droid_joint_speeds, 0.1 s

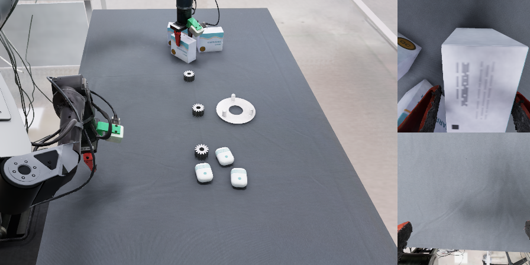R joints 11 115 -22 -36 -89 96, 200 -262 103, 6 6 -100, -3 -100 -6, 99. L joints -27 140 -101 10 78 11, 510 340 74, 0 1 -100, -78 -62 0, 61. Camera 369 -921 820, 12 70 -71, 99 -14 4

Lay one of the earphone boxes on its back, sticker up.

[0.00, 0.00, 0.00, 0.00, 0.00, 0.00, 0.00, 0.00, 0.00, 0.00, 0.00, 0.00, 0.00, 0.51]
